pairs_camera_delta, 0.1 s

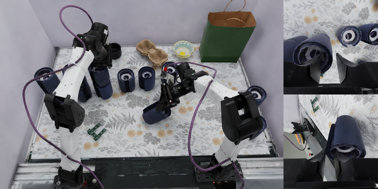R 79 60 937, -78 40 48, 56 13 82, 19. L -170 -134 960, 3 3 100, 100 -5 -3, 35. Camera 952, -3 -54 -84

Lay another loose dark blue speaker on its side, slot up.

R: position x=-34 y=-18 z=-32 rotation rx=+1.8 ry=-9.5 rz=+5.6 grip=-19 | L: grip=+1
